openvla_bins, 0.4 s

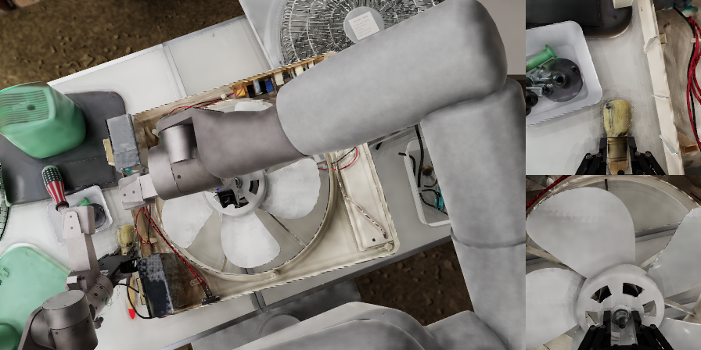R -51 12 874, 15 10 98, -18 -98 13, 24. L -264 151 996, 9 -26 96, 98 -15 -13, 23. Camera 1017, 0 -21 -98

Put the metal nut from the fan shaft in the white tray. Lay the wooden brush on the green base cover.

128 128 128 123 125 98 0 122 134 103 129 127 128 23
